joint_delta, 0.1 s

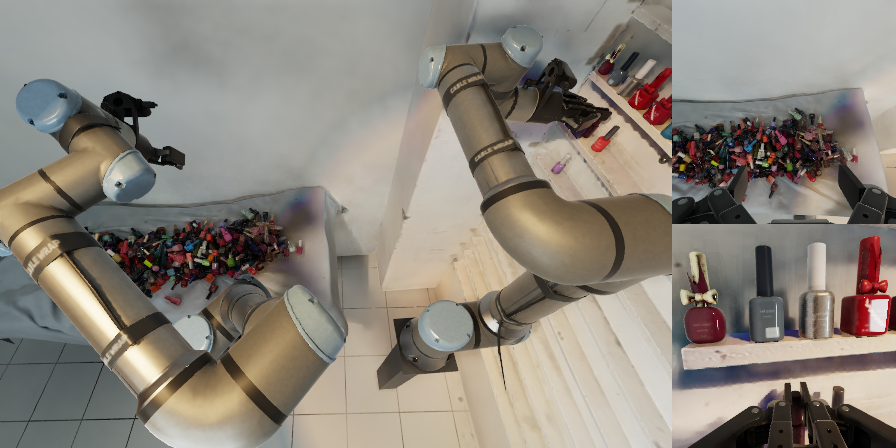R joints -87 -90 -83 -174 14 167, 366 -682 731, -19 -98 -6, -98 19 0, 12. L joints -45 -52 -111 -85 71 43, 370 366 628, 49 2 -87, -2 -100 -3, 87. Camera -188 -29 1145, 57 -4 -82, -6 -100 0

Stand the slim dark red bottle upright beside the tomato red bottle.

R500499505497500500488 L500500500500500500501
